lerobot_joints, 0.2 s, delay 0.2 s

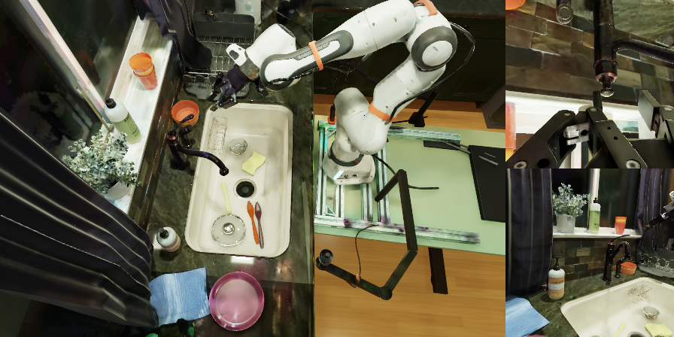R joints 24 -36 -25 -155 32 163 -59, 511 16 327, 67 36 -64, -47 88 0, 41. Camera 261 698 1221, 7 -45 -89, -99 -14 -1
{"j1.pos": 23.8, "j2.pos": -36.3, "j3.pos": -24.9, "j4.pos": -154.8, "j5.pos": 31.6, "j6.pos": 163.4, "j7.pos": -59.0, "grip.pos": 46}

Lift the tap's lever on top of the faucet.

{"j1.pos": 24.6, "j2.pos": -35.1, "j3.pos": -25.6, "j4.pos": -153.9, "j5.pos": 32.2, "j6.pos": 164.1, "j7.pos": -59.3, "grip.pos": 46}
